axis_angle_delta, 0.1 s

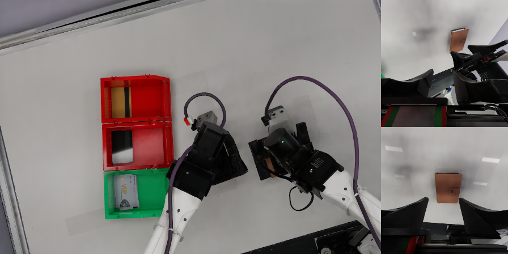R 271 -163 66, 34 4 -94, 9 -100 -1, 86. L 270 -35 129, 3 -48 -87, 8 -87 48, 55. Camera 294 66 1162, 10 -3 -99, -27 -96 0

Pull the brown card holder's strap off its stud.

right position: -0.2 -1.4 -0.2; rotation: -0.15 0.99 0.00 14.2; gripper: 8.6
left gripper: 4.2
